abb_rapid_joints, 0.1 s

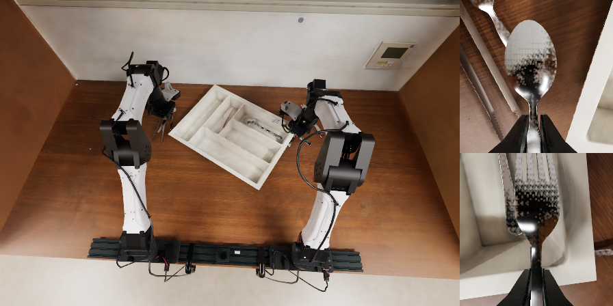R joints -4 125 103 -58 -11 -54, 466 -248 74, 17 18 -97, 77 -64 2, 9. L joints 1 141 138 -82 2 24, 495 265 83, 5 -3 -100, -37 -93 1, 10. Camera -29 -22 819, 45 2 -89, 5 -100 0
T_ROB_R: MoveAbsJ [-3.6,125.0,102.9,-58.1,-11.2,-53.9], vmax, fine, tool0;
T_ROB_R: g_MoveTo 8.8;
T_ROB_L: MoveAbsJ [1.3,141.2,137.8,-81.6,1.7,24.2], vmax, fine, tool0;
T_ROB_L: g_MoveTo 10.0;

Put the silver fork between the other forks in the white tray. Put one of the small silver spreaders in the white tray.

T_ROB_R: MoveAbsJ [0.8,119.0,100.6,-57.4,-11.8,-50.2], vmax, fine, tool0;
T_ROB_R: g_MoveTo 0.0;
T_ROB_L: MoveAbsJ [-1.8,138.2,137.9,-81.6,1.1,22.6], vmax, fine, tool0;
T_ROB_L: g_MoveTo 0.0;
